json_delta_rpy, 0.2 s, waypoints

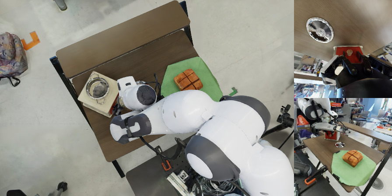R 617 216 69, 33 26 -91, -62 79 0, 48. Camera 279 238 1197, 25 -13 -96, -45 -89 0

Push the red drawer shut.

{"arm": {"position": {"x": 6.4, "y": 1.5, "z": -4.8}, "rotation": {"roll": 0.1, "pitch": 0.0, "yaw": -0.9}}}
